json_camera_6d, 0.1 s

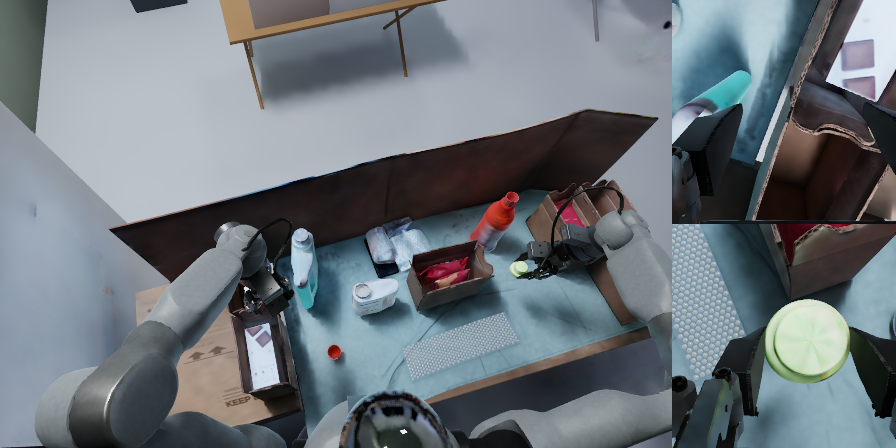R 532 132 1154, -42 39 82, 10 -88 47, 49. L -159 202 1007, 7 52 85, -79 55 -27, 74. Camera 1307, -2 -47 -88
{"right": {"position": [0.532, 0.132, 1.154], "rotation": [-0.902, -0.277, -0.330, 0.096, -0.877, 0.471], "gripper": 0.049}, "left": {"position": [-0.159, 0.202, 1.007], "rotation": [0.605, 0.652, -0.457, -0.793, 0.547, -0.269], "gripper": 0.074}}

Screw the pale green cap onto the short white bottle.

{"right": {"position": [0.475, 0.115, 1.113], "rotation": [-0.909, -0.133, -0.395, -0.077, -0.878, 0.472], "gripper": 0.007}, "left": {"position": [-0.159, 0.202, 1.007], "rotation": [0.604, 0.653, -0.457, -0.793, 0.546, -0.269], "gripper": 0.076}}
